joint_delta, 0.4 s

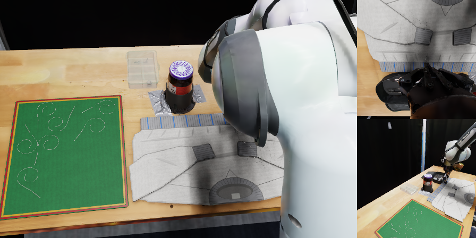R joints 15 31 -20 -118 19 146 -23, 579 -54 38, -2 0 -100, -6 100 0, 1. Camera -8 214 856, 57 -10 -81, -6 -100 8

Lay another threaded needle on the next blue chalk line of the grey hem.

R492529509522508520495499
